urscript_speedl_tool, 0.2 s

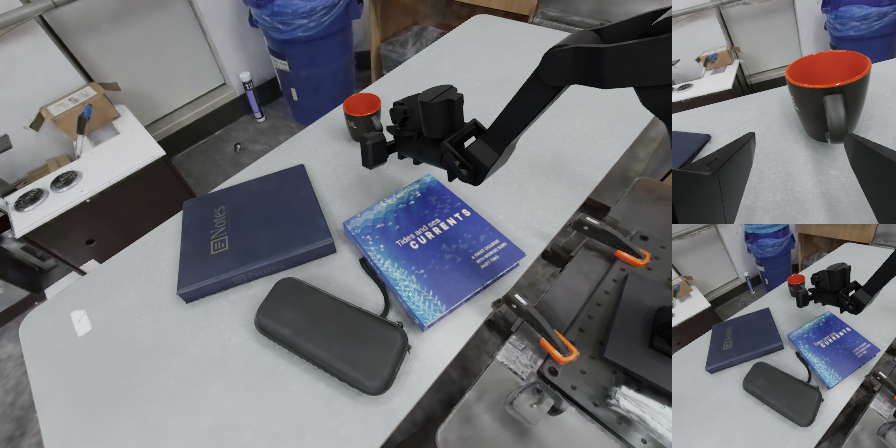R 32 435 549, -59 29 76, 81 20 55, 60. Camera 516, -11 80 59, 99 14 0

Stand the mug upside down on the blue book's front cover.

speedl(in_tool([-0.019, 0.041, -0.004, -0.15, 0.08, -0.25]), a=5)
rq_move(74)
